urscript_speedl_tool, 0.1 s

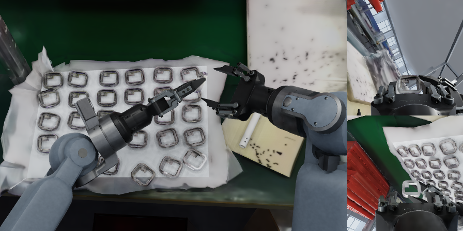R 74 763 442, -60 57 56, -40 39 -83, 61. L 51 785 461, 86 -15 49, 12 -87 -48, 49. Camera 989, 0 90 44, 100 0 0

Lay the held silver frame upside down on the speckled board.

speedl(in_tool([0.000, 0.000, 0.000, 0.00, 0.00, 0.00]), a=5) # right
rq_move(106) # right
speedl(in_tool([-0.006, 0.000, 0.005, 0.00, 0.00, 0.00]), a=5) # left
rq_move(167) # left
